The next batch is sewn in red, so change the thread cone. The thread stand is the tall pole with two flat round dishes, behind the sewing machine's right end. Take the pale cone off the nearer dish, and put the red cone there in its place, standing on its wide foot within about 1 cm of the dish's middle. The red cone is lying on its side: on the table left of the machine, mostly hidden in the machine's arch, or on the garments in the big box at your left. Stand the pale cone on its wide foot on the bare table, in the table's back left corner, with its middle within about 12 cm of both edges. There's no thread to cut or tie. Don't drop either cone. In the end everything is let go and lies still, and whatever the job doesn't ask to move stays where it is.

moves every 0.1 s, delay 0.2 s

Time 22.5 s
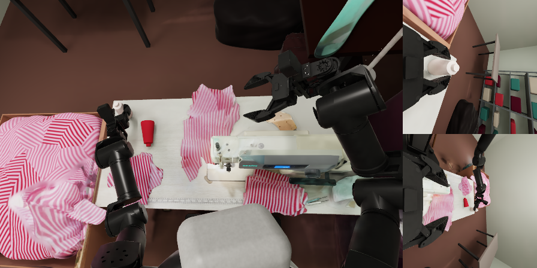C569 R510672339418557507509500600092e594668267 L367749383470548583594500534070e418696253

L500499501500500500508
hold
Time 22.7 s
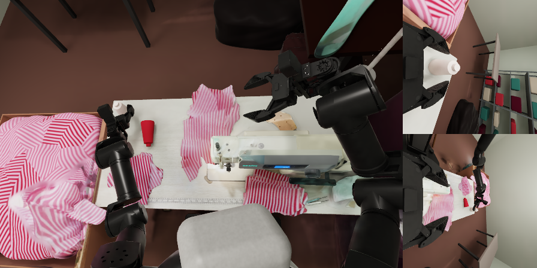C569 R510672339418557507509500600092e594668267 L367749383470548583594500534088e418696253

hold
hold
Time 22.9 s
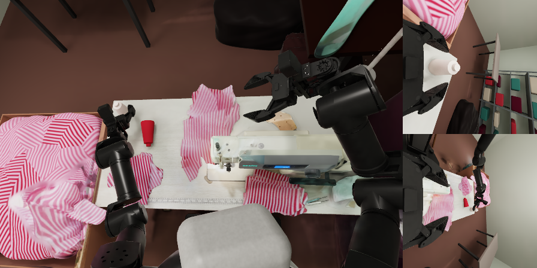C569 R510672339418557507509500600092e594668267 L367749383470548582594500534093e418696253

hold
L501497497
L502494494
L504488487
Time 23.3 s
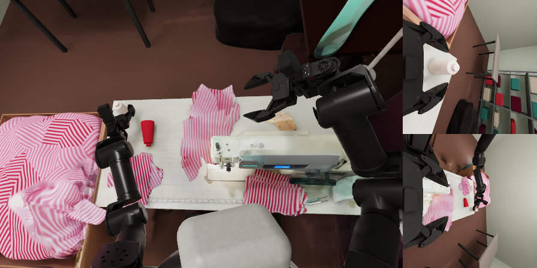C569 R510672339418557507509500600092e594668267 L367748383470548582594500534093e418696252

L506486480
L509482475500502502500
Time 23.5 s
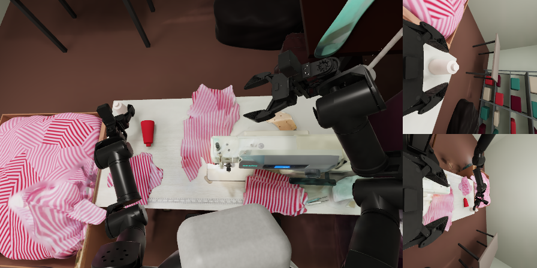C569 R510672339418557507509500600092e594668267 L368746382471548583594500533093e418697251

L510479472500504504500e491511464
L510480474499508507500e482507463
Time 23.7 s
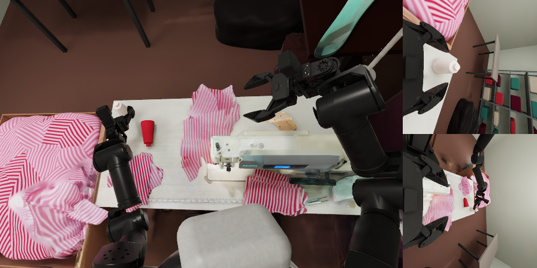C569 R510672339418557507509500600092e594668267 L370742377471548583595501532093e418700244

L509484477498512511500
L511489483498517514500
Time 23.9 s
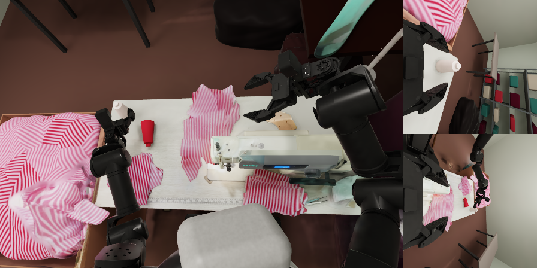C569 R510672339418557507509500600092e594668267 L372739373473548584596503529093e417701239

L510493487497519516500
L509495489496521518500
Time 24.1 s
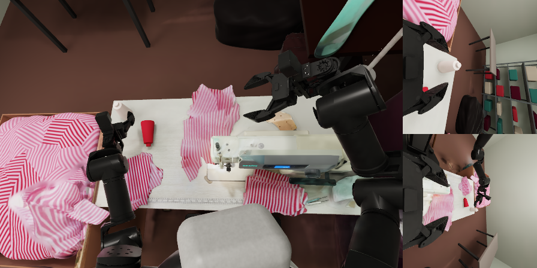C569 R510672339418557507509500600092e594668267 L374736369477546586597511520093e412701233

L510495490496522519500
L509496489496522519500
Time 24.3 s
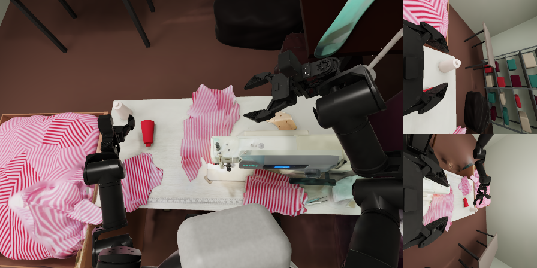C569 R510672339418557507509500600092e594668267 L376734367484546587597522506093e406699228

L510497489496521518500
L509497490496521518500
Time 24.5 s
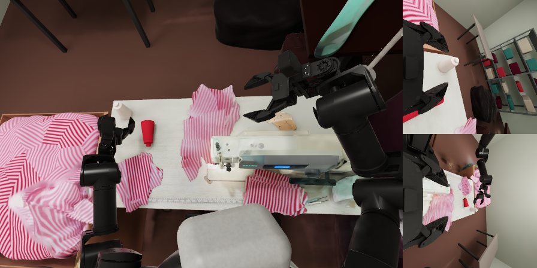C569 R510672339418557507509500600092e594668267 L378732365492547588593535490093e399696225

L510497490496522518500
L509498490496522519500
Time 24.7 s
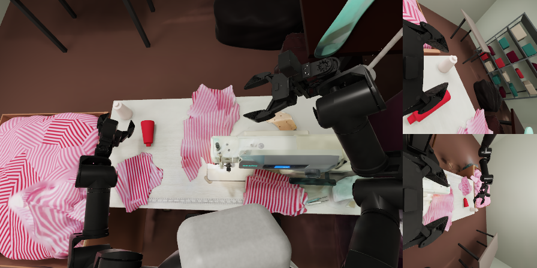C569 R510672339418557507509500600092e594668267 L381731364500548588586545475093e392691222

L508500490496521519500
L508502491495521518500
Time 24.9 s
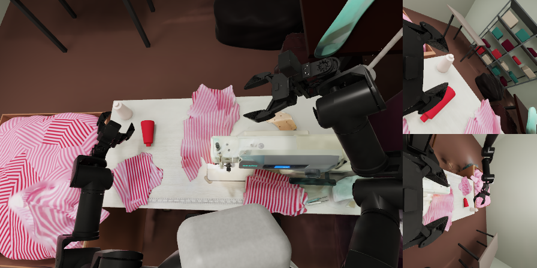C569 R510672339418557507509500600092e594668267 L383730362509551585571557458093e385685221

L508502491494521518500
L508502492494521518500
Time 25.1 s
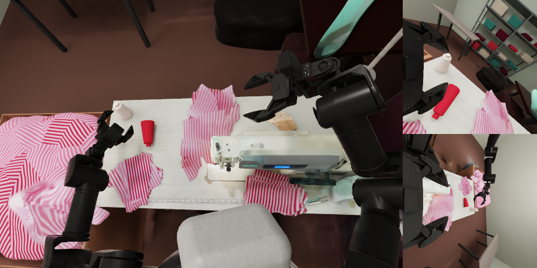C569 R510672339418557507509500600092e594668267 L386730360515556582556564447093e381680221

L509501494495522518500
L508502494495522518500
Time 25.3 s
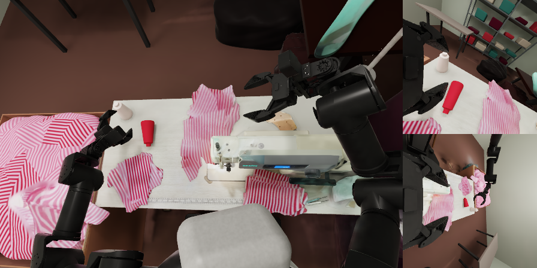C569 R510672339418557507509500600092e594668267 L388730358520561577538567436093e377674223

L507502494495521518500e493484514
L507501494495521518500e496487514
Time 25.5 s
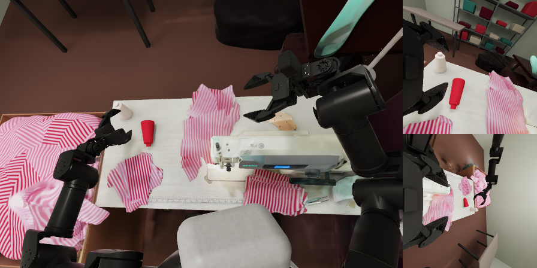C569 R510672339418557507509500600092e594668267 L390730357524567571519568429093e375670226

L508501495496521518500
L508501495496521518500
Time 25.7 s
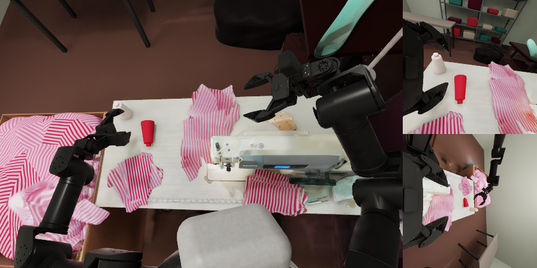C569 R510672339418557507509500600092e594668267 L391731356525571566504567426093e374668228

L509502494495521517500
L509502493495521517500
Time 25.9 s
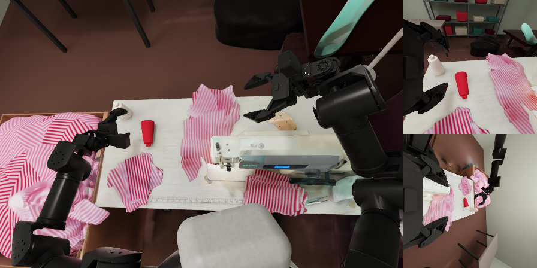C569 R510672339418557507509500600092e594668267 L394732354525578558479563425093e374665232

L508502493496520517500
L509503493496521517500
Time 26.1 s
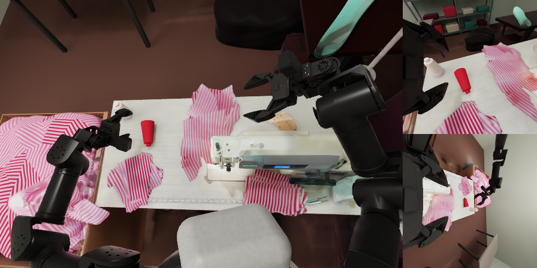C569 R510672339418557507509500600092e594668267 L396732352523583551460556427093e374664235

L510504492495521517500
L511504492495521517500
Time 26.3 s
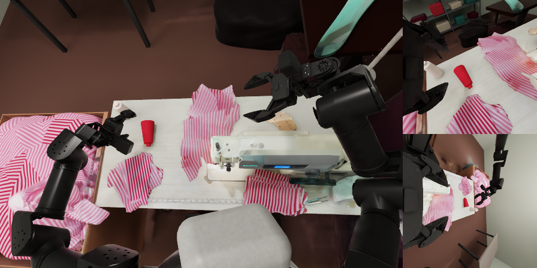C569 R510672339418557507509500600092e594668267 L396733351520586546447550431093e374663238

L512504492495521517500
L512505493495521517500
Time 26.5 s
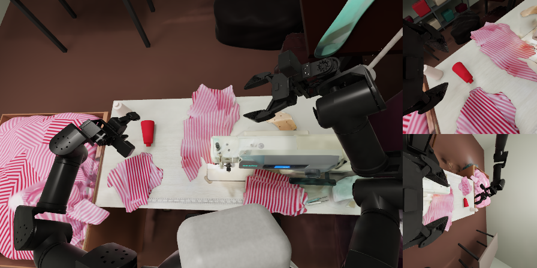C569 R510672339418557507509500600092e594668267 L398734348516590540431539439093e376663242

L513504493496522516500
L513504492496522516500
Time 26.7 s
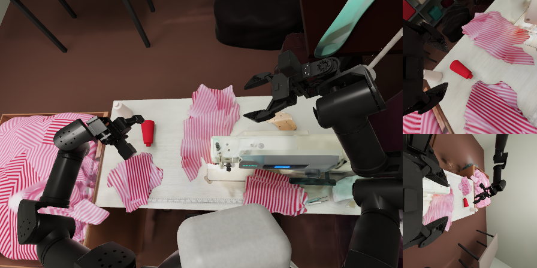C569 R510672339418557507509500600092e594668267 L400735346508594533416524452093e378663247

L511505492495521517500
L511509495496519515500
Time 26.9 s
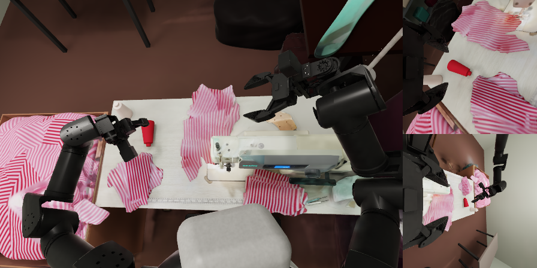C569 R510672339418557507509500600092e594668267 L402736344503595530409515462093e379663249

L510511497497516512500
L507513498497511509500
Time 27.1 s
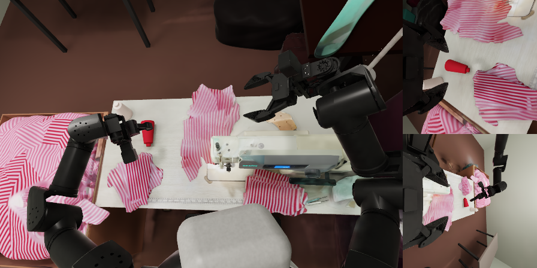C569 R510672339418557507509500600092e594668267 L403738343496596527403502475093e381663253

L505513499498508507500
L503512501499505503500
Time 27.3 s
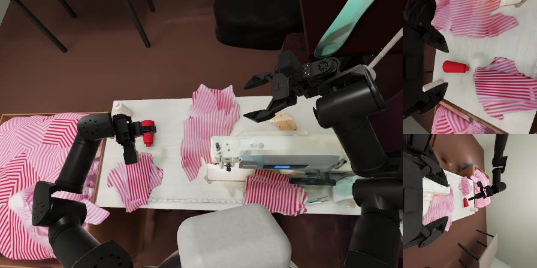C569 R510672339418557507509500600092e594668267 L405740342490596525401494485093e384664256

L502510501
L500505501
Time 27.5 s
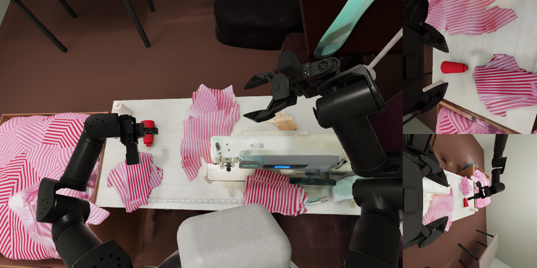C569 R510672339418557507509500600092e594668267 L405742342488596525401490490093e385664257

hold
hold
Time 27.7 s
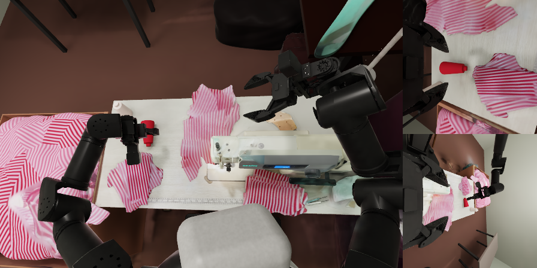C569 R510672339418557507509500600092e594668267 L405744342488596525401490491093e386665258

hold
hold
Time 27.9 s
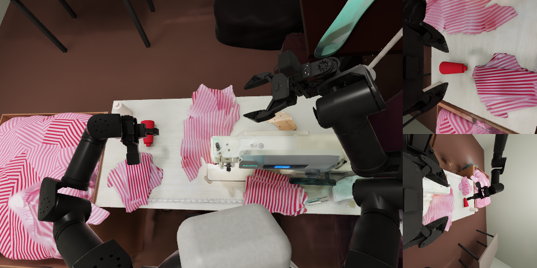C569 R510672339418557507509500600092e594668267 L405744342488596525401490491093e386665258

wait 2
L499505500
L498510500
L496522500
L494530500
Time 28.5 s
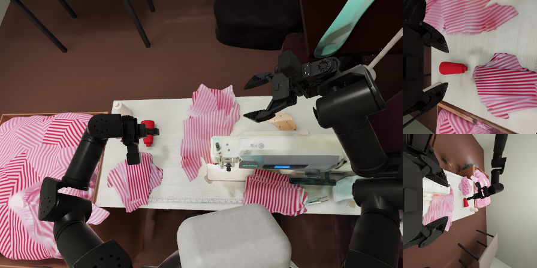C569 R510672339418557507509500600092e594668267 L405745343488596525401490491093e386665258

L495533499
L496530501
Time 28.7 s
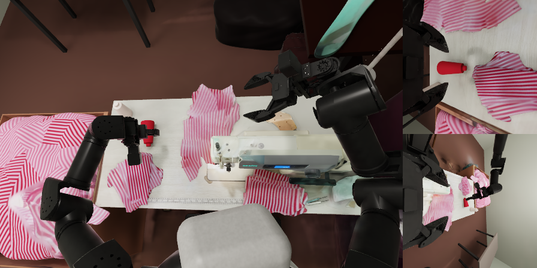C569 R510672339418557507509500600092e594668267 L404750343488596525401490491093e387666258

L497527503
L497525504
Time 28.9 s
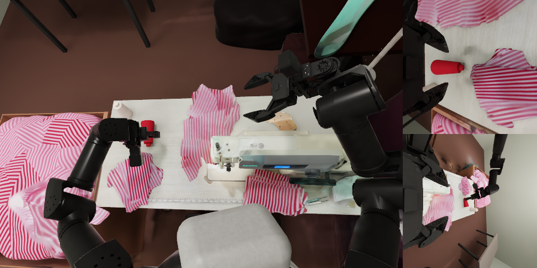C569 R510672339418557507509500600092e594668267 L403756343488596525401490491093e388668258

L498517504
L499510503
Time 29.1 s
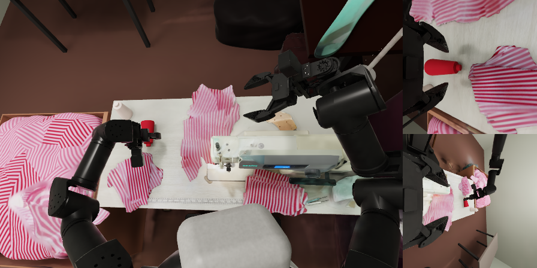C569 R510672339418557507509500600092e594668267 L402763344488596525401490491093e390670260

L499504503500499500460
L500501502500499500460
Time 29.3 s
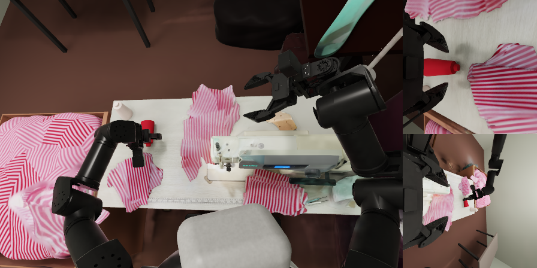C569 R510672339418557507509500600092e594668267 L402765344488596524401490491093e391670260

L500499502500500500460
L500499501500500500460
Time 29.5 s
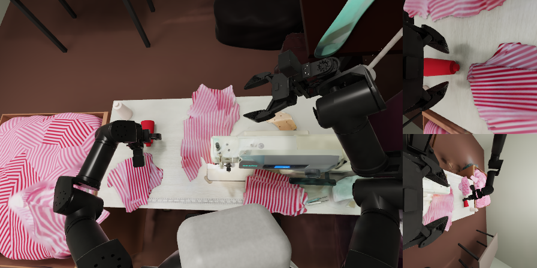C569 R510672339418557507509500600092e594668267 L402766345488596524401490491079e392670261

L500499501500500500460
L500499501501500500460
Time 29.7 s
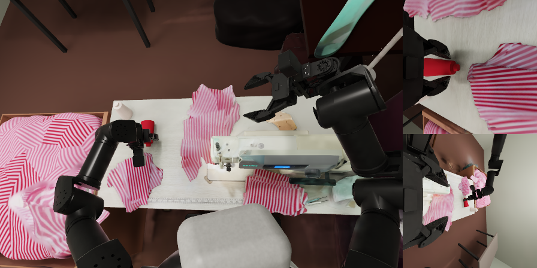C569 R510672339418557507509500600092e594668267 L402766345488596524401490491053e392670261

L500499501501500500460
L500500500500500500460
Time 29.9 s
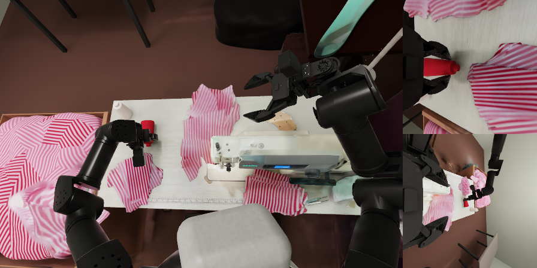C569 R510672339418557507509500600092e594668267 L402766345488596524401490491050e392670261

hold
hold
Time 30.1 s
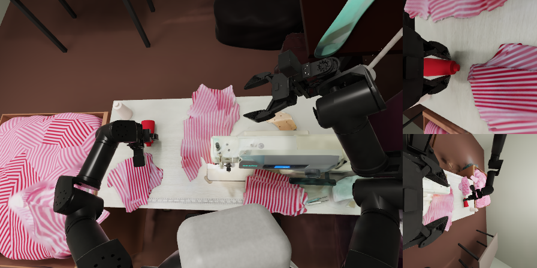C569 R510672339418557507509500600092e594668267 L402766345488596525401490491050e392670261

hold
hold
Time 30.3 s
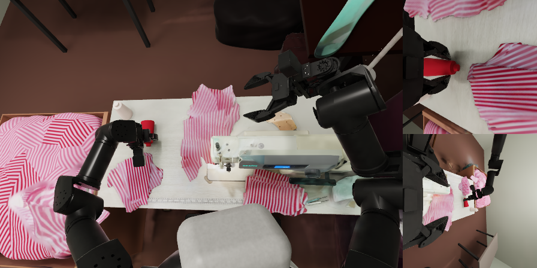C569 R510672339418557507509500600092e594668267 L402766345488596524401490491050e392670261

L500496500
L500493500
L503485501500499499490
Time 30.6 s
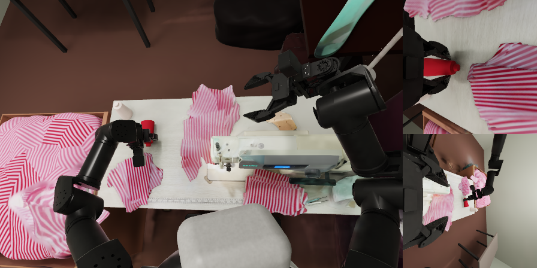C569 R510672339418557507509500600092e594668267 L402765345488596524401490491050e392670261

L505479501
L515470502500497494490
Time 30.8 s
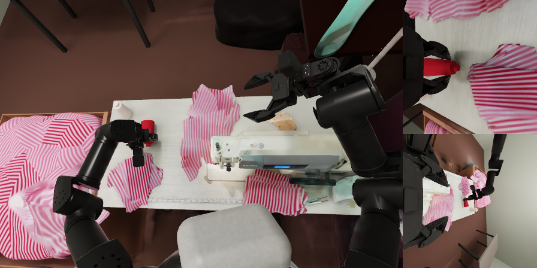C569 R510672339418557507509500600092e594668267 L402763344488596523401490490050e391670261

L523465500499495490490
L533462500498493486490
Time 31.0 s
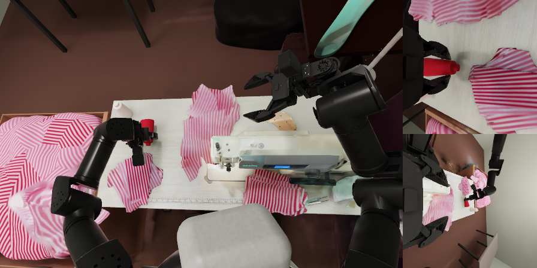C569 R510672339418557507509500600092e594668267 L404760344490597523401492489050e391669260

L541462499497492484490
L549462498496490481490
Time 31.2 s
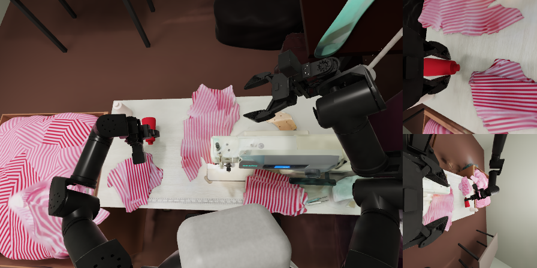C569 R510672339418557507509500600092e594668267 L410753343497598521401500485050e390668260

L554463498496489479490
L554464496495490479490
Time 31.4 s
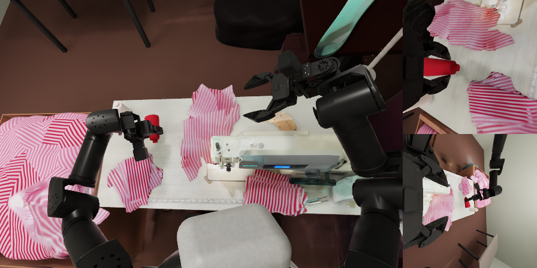C569 R510672339418557507509500600092e594668267 L422743343511598518404515476050e390668260

L554464495495490479490
L554462496494490479490e507513497
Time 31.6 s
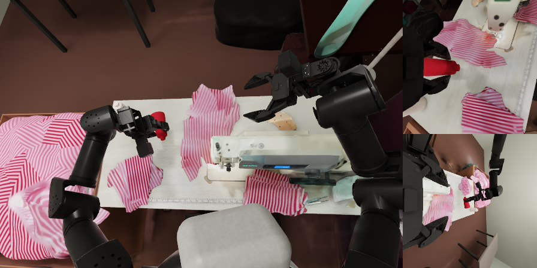C569 R510672339418557507509500600092e594668267 L433735342524596516410528468050e390669259

L553462496492491479490e511515499
R504500498501499500500 L554459498491492478490
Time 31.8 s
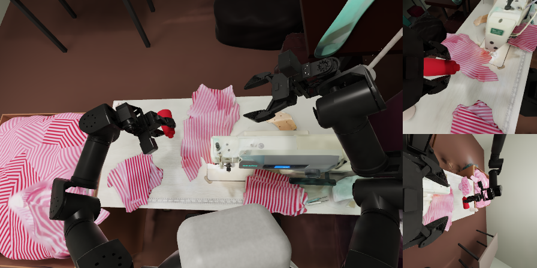C569 R510672339418557507509500600092e594668267 L443728341537592514417539460050e391671259

R508501496503499500500 L553458498491492478490
R518502492507499501500 L553458497490492478490
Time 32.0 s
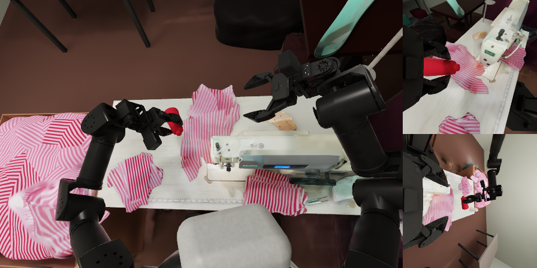C569 R511672339418557507509500600092e594668266 L451722341547587511425547454050e392673259

R525503488509498502500 L553459496490493478490
R531506488513498502500 L553459496489493478490
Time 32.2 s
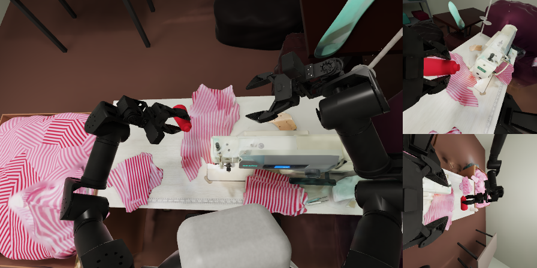C569 R513672337418557508507496600092e596669264 L462713341560580509436554446050e395675259

R532507488516497502500 L554459496488493477490
R525511493517498502500 L555459494488494477490
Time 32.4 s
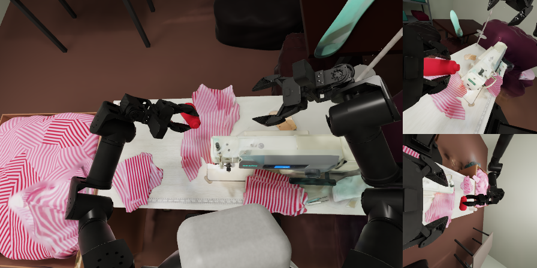C569 R518672335417555511506488599092e600671258 L472705340571570506448558438050e397678260

R518513500517499502500 L555460493487495477490
R507513505515500502500 L554461493486495477490e531523498
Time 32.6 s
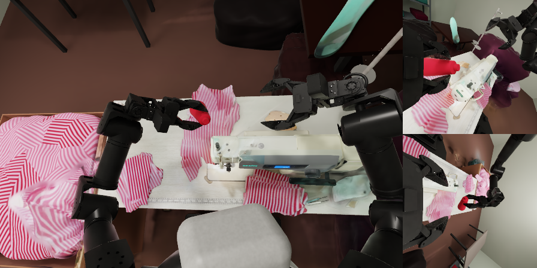C569 R525673334416551518503472596092e605675249 L486695339583555504464560428050e401681260

R501512509513501502500 L552463493486495477490e535524496
R497509507509501502500 L545467494489496480490
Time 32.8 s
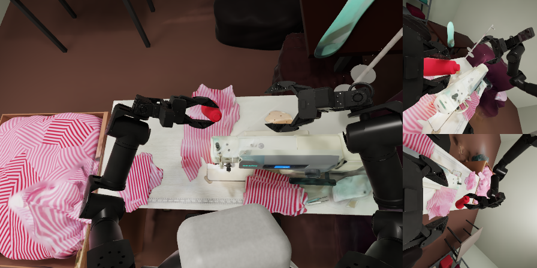C569 R527674334415548522503463593092e606678245 L494689338589545503474558423050e405684260

R497507505505500502500 L536473495491497484490
R498504503e494507499 L524481496494498489490
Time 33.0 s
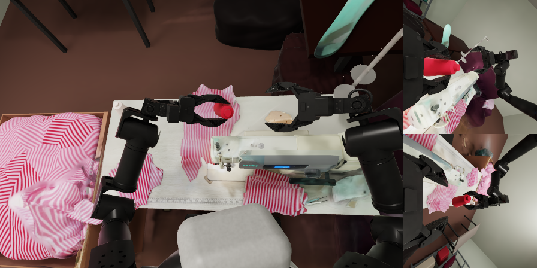C569 R527676336415545526504455589092e605680243 L504682337595531503485553417050e412689259

R499502502 L516487497496499493490
L507493499498499496490
